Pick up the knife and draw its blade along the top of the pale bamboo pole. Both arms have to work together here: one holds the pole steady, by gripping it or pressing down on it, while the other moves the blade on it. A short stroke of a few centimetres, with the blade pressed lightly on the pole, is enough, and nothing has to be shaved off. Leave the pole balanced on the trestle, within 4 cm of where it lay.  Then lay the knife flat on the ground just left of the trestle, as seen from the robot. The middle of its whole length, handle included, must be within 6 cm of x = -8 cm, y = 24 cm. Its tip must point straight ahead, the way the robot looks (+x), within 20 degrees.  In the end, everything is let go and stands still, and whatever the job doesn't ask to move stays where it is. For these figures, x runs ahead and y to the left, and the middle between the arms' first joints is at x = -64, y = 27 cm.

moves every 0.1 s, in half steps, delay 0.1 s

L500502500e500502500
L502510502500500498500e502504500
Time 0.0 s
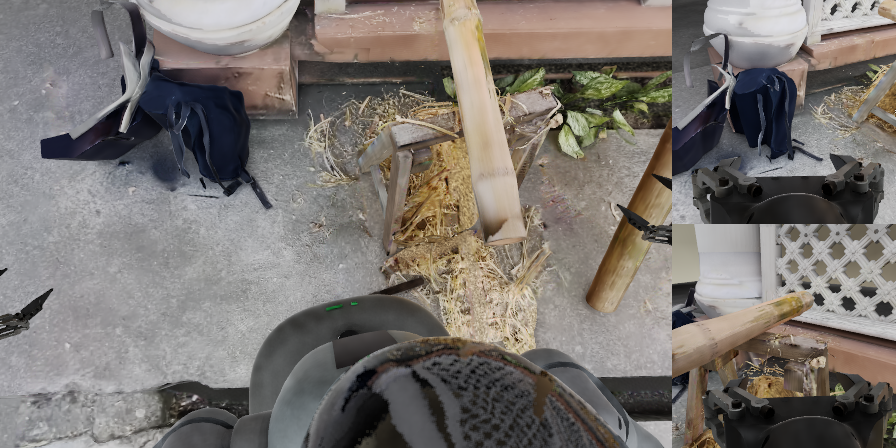C575 R642679317441528576578497562097e631674191 L362678276532557576593498463096e399653154

L504522504498498496500e502510502
L505532507499496492500e504516502
L507542509499496490500e505522505
L513554512499496488500e505528507
L516564514497496488500e507532509
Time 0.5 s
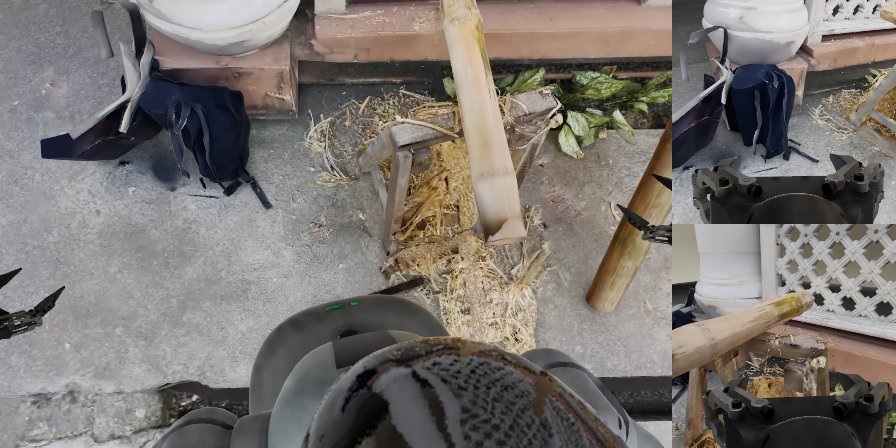C575 R642679317441528576578497562097e631674191 L364687278534555576593492465096e399657155

L524572517498498486500e507534511
L531578524498498484500e506538515
L539586529496498481500e508544517
L551590532496498479500e510546521
L562596537494500479500e509548523
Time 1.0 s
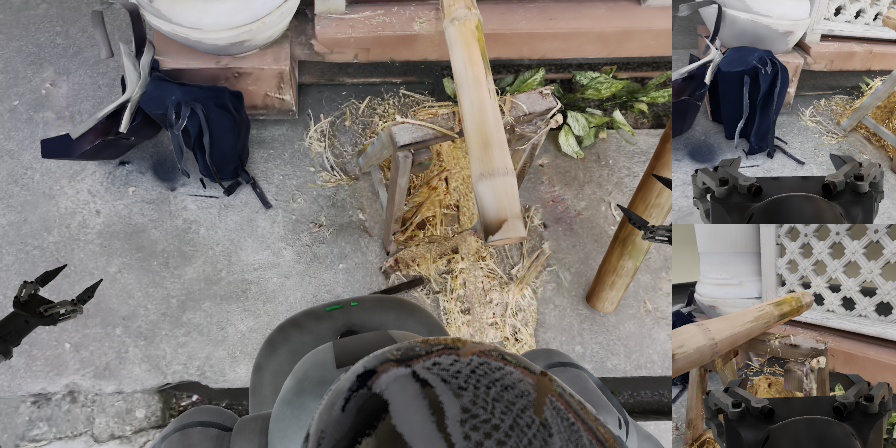C575 R642679317441528576578497562097e631674191 L373707285540552576592477467096e401667159

L575598543494502479500e511550529
L587598548494504479500e510552535
L601598552494506479500e512552538
L614596556492508481500e511552544
L628590557492512481500e510552550
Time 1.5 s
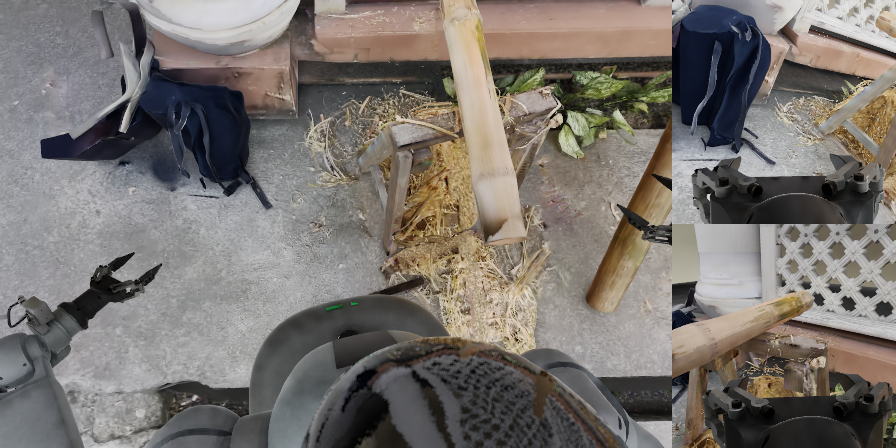C575 R642679317441528576578497562097e631674191 L397732297552548571585459465096e404679169

L642584557492514481500e510550555
L650580558492516483500e509548559
L663572553494520485500e511546564
L667562550493522489500e510542568
L674556543493524491500e510538572
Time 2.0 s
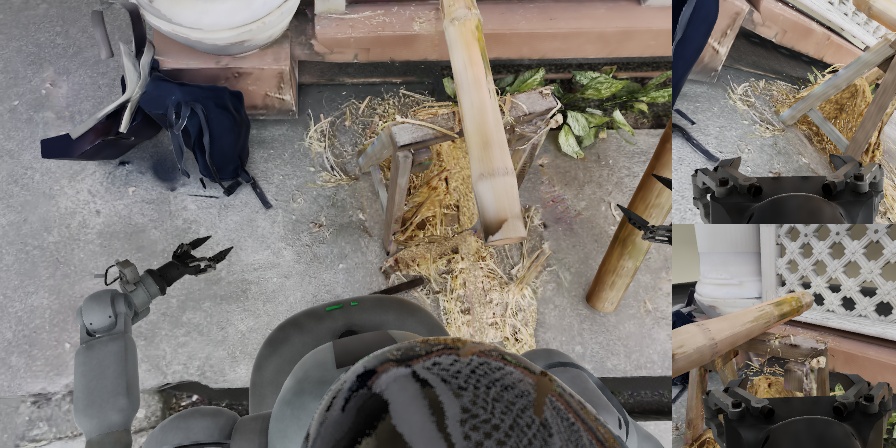C575 R642679317441528576578497562097e631674191 L436751311568543559572446456096e406691184

L677548537493526493500e509534578
L676544525494528497500e509530580
L671538516496530500500e509524582
L665534505496530502500e508520584
L654532496497530506500e508514584
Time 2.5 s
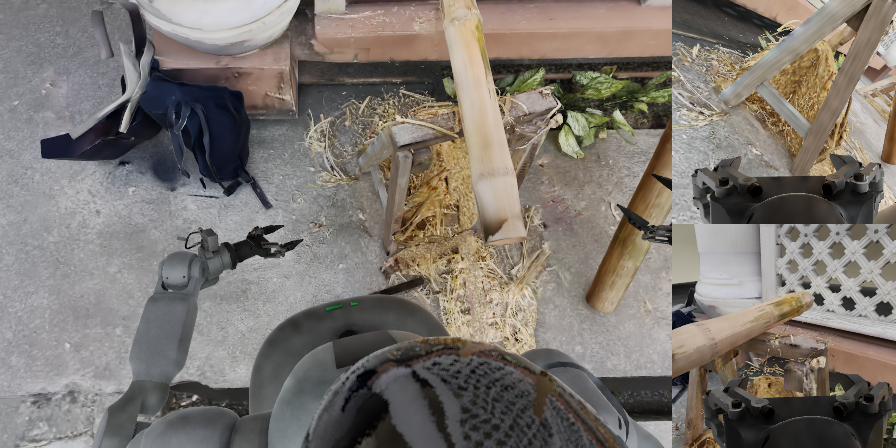C575 R642679317441528576578497562097e631674191 L480762318581544538558442442096e408698204

L643532487499532510500e508508586
L629534479499532512500e508502588
L614536473500532514500e506498585
L598538467502532518500e507492581
L581540465504530521500e507488579
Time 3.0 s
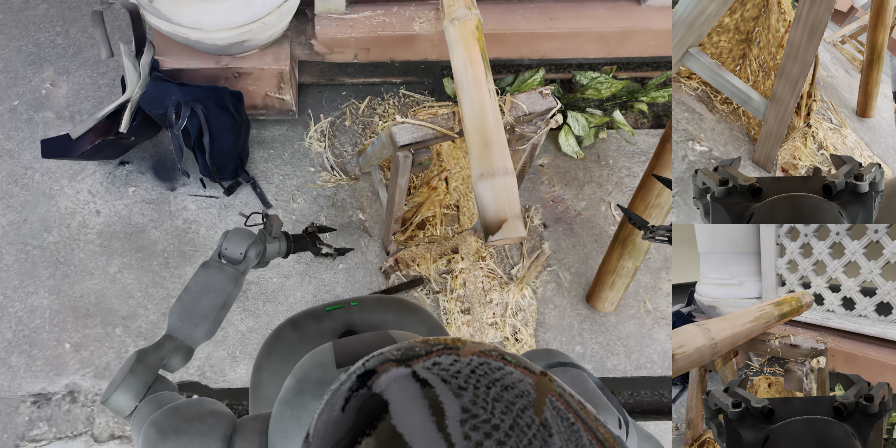C575 R642679317441528576578497562097e631674191 L512770312583554515546449428096e410699225

L563540465504528521500e507484575
L546544465504526521500e508482571
L532544469506526521500e506480567
L517546472508524521500e507478563
L505546478507522523500e505476559
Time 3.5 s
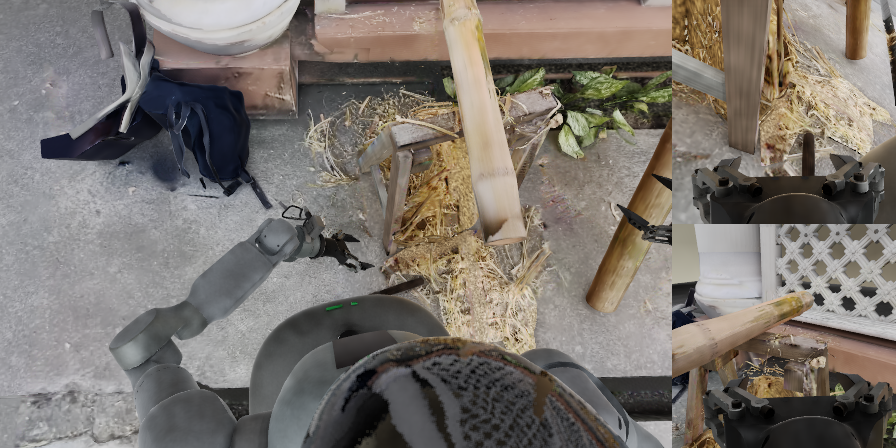C575 R642679317441528576578497562097e631674191 L524781304574568499536460416096e412695243

L496542481506520521500e506476553
L489536487508518519500e505476547
L481536490508516519500e504478539
L481532492506514517500e504480535
L482524498505510513500e504482531
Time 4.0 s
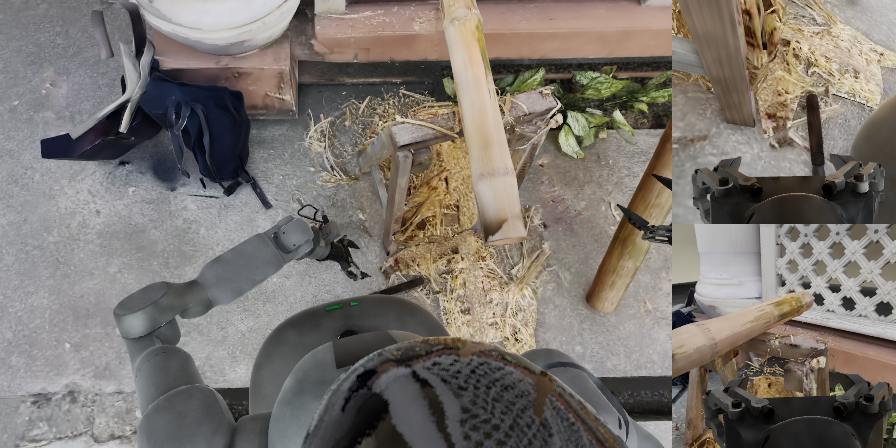C575 R642679317441528576578497562097e631674191 L522789300562578493529470409096e413689253

L482520500505508511500e501484522
L486516500503506508500e502490516
L494508499502504504500e503494510
L496504502e500498504
L496502504
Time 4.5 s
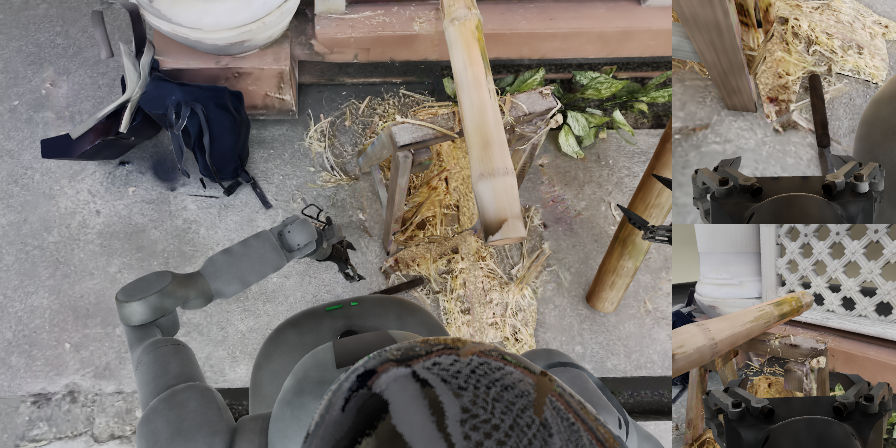C575 R642679317441528576578497562097e631674191 L519793300556582492525474407096e413687258

L498502504
hold
hold
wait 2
L527508491502498502486
L554516482501498506486
